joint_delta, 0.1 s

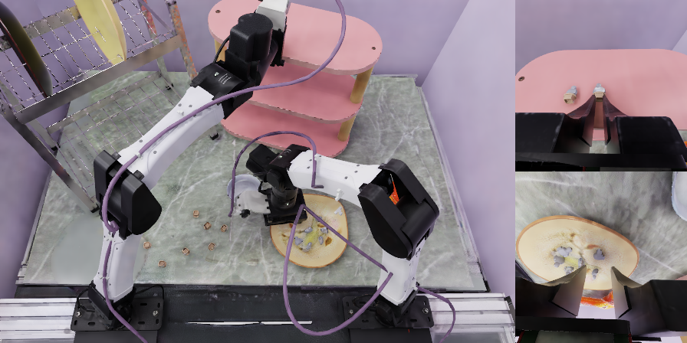R joints 45 106 72 -55 0 -54, 236 -105 49, 0 -1 -100, 99 16 0, 40. L joints -41 119 125 -13 -21 -1, 504 -48 380, 94 -33 -12, -34 -94 -2, 13. Camera -174 7 947, 51 -2 -86, -1 -100 1

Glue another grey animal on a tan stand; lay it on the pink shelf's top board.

R501500500500500500501 L499498498507502497494
